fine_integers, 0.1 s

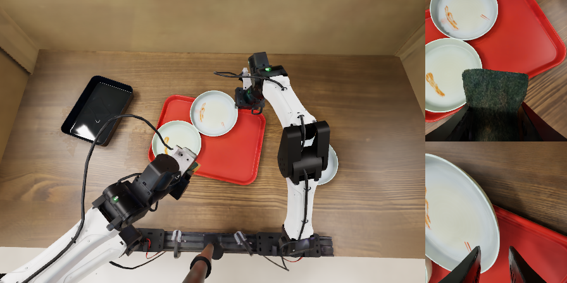R 473 -94 72, 12 32 -94, 14 -94 -30, 26. L 202 78 183, 51 -38 -77, -58 -82 1, 40. Camera 50 -14 874, 33 2 -94, 3 -100 -1
47256,-9401,7206,-28146,-1661,-1949,2612,20220,7764,18293,26419,-8333,9373,4021

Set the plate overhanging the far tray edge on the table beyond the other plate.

46592,-9199,5053,-28211,-1601,-1654,2644,20242,7743,18304,26412,-8328,9386,0
